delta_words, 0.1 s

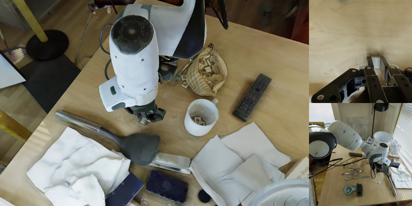R -34 580 257, 0 100 1, 92 0 -38, 17. Camera 596, 0 88 47, 100 0 0

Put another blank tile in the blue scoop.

R up 39 away 6 tipaway 0 close 17
